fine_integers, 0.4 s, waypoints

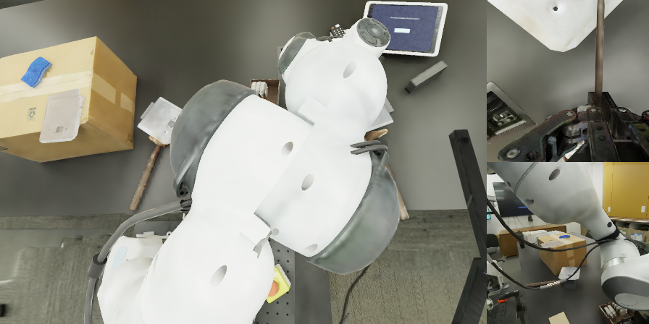R 578 -269 167, 12 25 -96, -88 48 1, 10. Camera 147 -203 954, 28 20 -94, 3 -98 -20
57812,-26894,16661,-14722,24921,2255,976

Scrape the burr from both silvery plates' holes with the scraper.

57943,-26704,16649,-15066,24522,2261,0
